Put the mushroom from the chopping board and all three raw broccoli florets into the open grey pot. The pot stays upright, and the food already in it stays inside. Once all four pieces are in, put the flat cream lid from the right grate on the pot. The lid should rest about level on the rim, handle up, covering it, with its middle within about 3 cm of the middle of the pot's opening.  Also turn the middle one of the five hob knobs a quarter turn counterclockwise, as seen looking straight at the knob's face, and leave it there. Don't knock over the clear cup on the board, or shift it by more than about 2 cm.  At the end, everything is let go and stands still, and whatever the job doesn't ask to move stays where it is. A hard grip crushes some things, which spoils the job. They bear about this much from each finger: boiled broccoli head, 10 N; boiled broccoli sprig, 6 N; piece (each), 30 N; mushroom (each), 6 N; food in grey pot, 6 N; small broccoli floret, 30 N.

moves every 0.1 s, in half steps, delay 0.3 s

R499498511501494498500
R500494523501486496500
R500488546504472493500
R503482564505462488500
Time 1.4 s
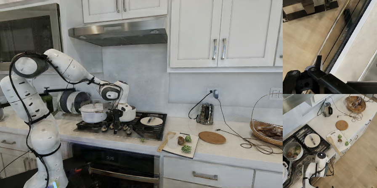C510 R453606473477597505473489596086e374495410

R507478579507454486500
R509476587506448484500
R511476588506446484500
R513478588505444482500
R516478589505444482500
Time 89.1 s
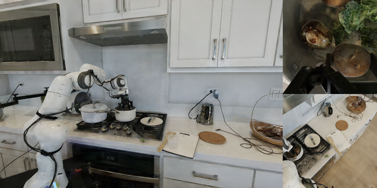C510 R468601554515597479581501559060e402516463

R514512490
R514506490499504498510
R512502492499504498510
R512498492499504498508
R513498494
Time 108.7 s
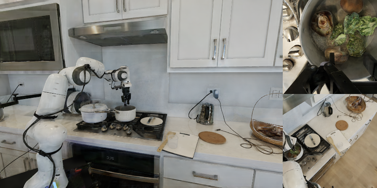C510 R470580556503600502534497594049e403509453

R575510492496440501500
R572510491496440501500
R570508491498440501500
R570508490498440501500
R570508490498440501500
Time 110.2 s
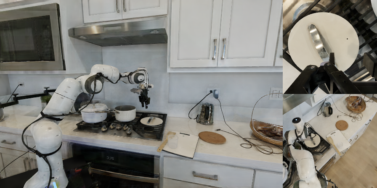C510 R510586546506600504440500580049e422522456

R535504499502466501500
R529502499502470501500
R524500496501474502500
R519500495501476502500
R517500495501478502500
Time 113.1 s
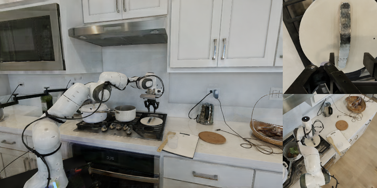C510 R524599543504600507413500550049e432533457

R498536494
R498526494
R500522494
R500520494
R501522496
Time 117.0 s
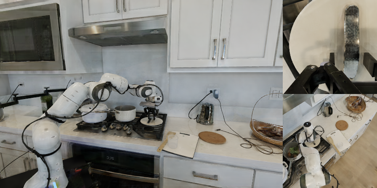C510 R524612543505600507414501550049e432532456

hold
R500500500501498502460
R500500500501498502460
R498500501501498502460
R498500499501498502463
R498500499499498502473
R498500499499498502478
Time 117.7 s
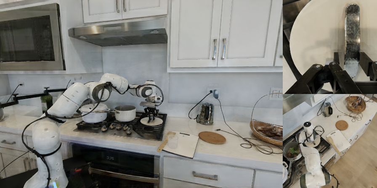C510 R524612543505600507414501550026e432532457

R498500499499498502478
R498500499500498500478
hold
hold
hold
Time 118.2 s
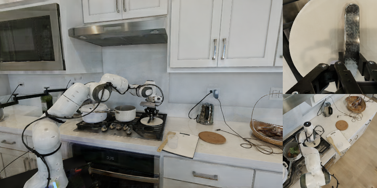C510 R524612543505600507414500550022e432533457

hold
R496478499
R494458500
R492416500
R490376501503500497490
R488338503505500495490
R486318504507500494490
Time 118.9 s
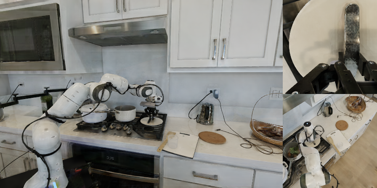C510 R524610543504600507413500550022e432532457

R488360503505500495490
R468376511
R447388518
R426416526
R411436530
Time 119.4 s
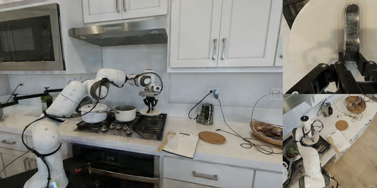C510 R521585543506599509413501549022e428527456

R402458528502506499490
R421474513500508500490
R422482509500508500490
R420484509501510498490
R413486515501510498490
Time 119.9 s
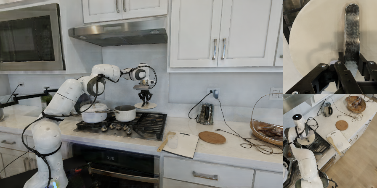C510 R507576550505599509411501546022e422522456

R426484512501508498490
R423482514501508496490
R421482515503508495490
R413484517503508495490
R431484512503508495490
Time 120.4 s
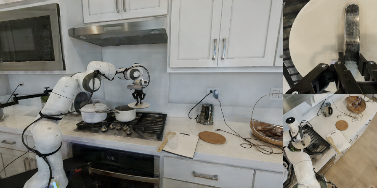C510 R493577554503600507411499546022e416517454

R426484512502508493490
R425484514502508493490
R419484516502508493490
R433482512502508493490
R441488510502508493490
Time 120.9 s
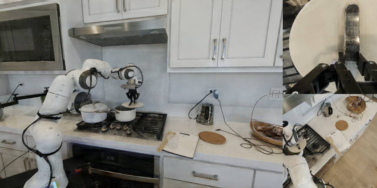C510 R479577558502600507411498546022e411513453

R452492507502508491490
R460496505502508491490
R466498503502508491490
R475494500502508491490
R485496498504508491490
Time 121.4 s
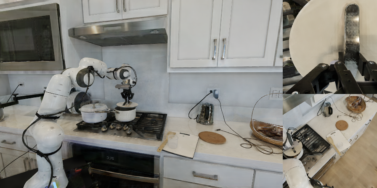C510 R468578561500600506411497546022e407511452

R495496497504508491490
R497498497504508491490
R497500497504508491490
R497500497504508491490
R497498497504508491490
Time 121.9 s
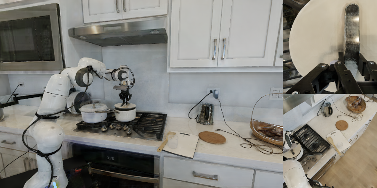C510 R463581563500600506412497547022e405510452

R497492497504506491490
R497486497504506491490
R497482497504506491490
R499480496502506491490
R499480496502506491490
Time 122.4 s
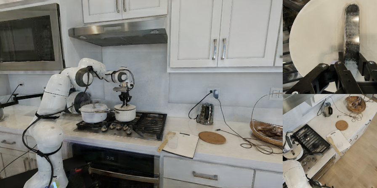C510 R463584563500600506412497547022e405510452

R499482496502506491490
R499484496502506491490
R499488496502504493490
R501494496
R503500497
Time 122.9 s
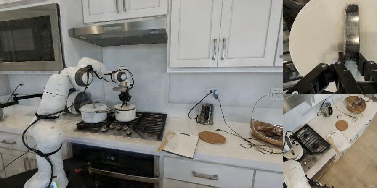C510 R463583563502600507412499548022e405509452

R506504498
R506504500
R504502501
R503500503
R501500504
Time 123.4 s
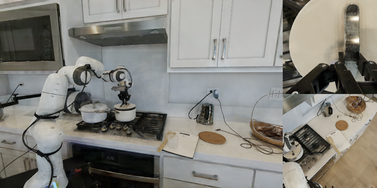C510 R463581562505600507413501550022e403508450

R499500504
R499500504
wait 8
R501508504
R503514503
R503518503
R501520502
R500516500
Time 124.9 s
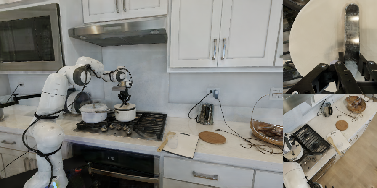C510 R463582562505600507413500550022e404508450

R499510496
R498506494500500500523
R498504494500500500523
R498504494500500500523
R496506493498500501515
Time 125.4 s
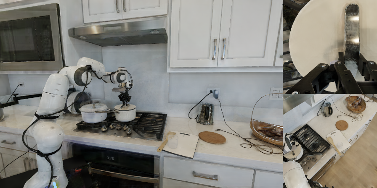C510 R463584563505600508413500550022e404508451

R494508491498500501506
R494508491
R494508491
R496506493
R496504493
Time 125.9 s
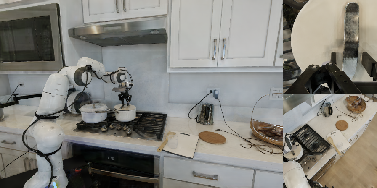C510 R463584563505600508413500550045e404508451

R497500495
R499498496
hold
R500482500
R500468500
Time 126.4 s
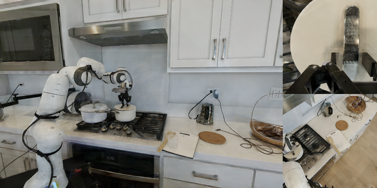C510 R463585562504600507413500550045e404508450

R501438502
R500414500
R501396502
R501392504
R500408506
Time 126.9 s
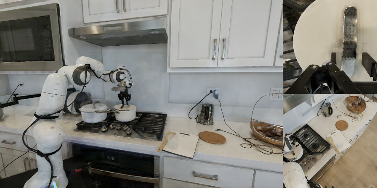C510 R463579562506599508413501550045e403507449

R501430510
R501460510
R501482512
R500498515
R500504515497498505500
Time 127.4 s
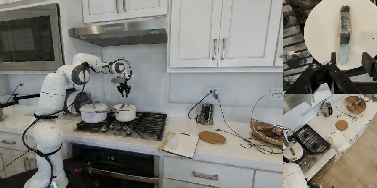C510 R463562561506599509414501550045e402506448

R500504515
R502502514
R502498516
R504494514
R503490510
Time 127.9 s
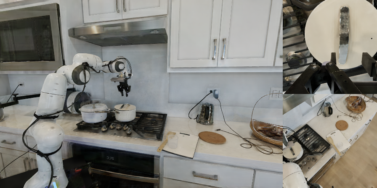C510 R462562560505600507414501550045e403507449

R501488504
R500490500
R499496498
hold
R497502497
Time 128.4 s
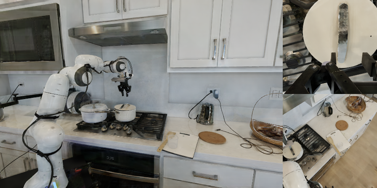C510 R463562562504600507413500550045e404509451

R497502497
R497504497
R499504496
R499504496
R499502496
R499502496
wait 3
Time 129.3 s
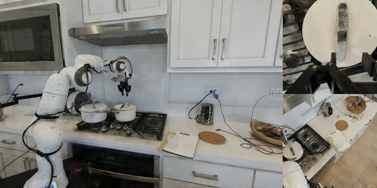C510 R463561563504600508413500550045e404509451

hold
hold
hold
hold
hold
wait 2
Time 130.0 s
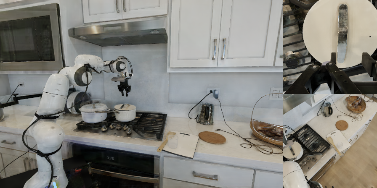C510 R463561562504600507413500550045e404509451

R503502503
R503502503
hold
hold
hold
hold
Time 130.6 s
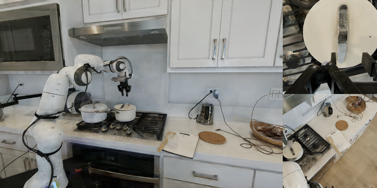C510 R463561562504600507413500550045e404508451

hold
hold
hold
hold
hold
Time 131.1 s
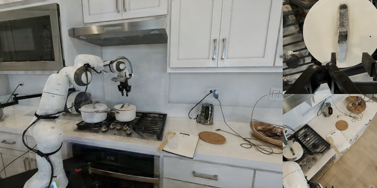C510 R463561562504600508413500550045e404508451

hold
hold
hold
hold
hold
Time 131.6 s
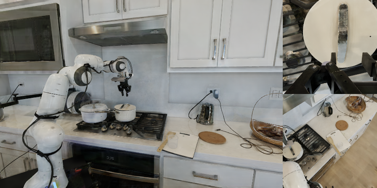C510 R463561562504600508413500550045e404508451

done
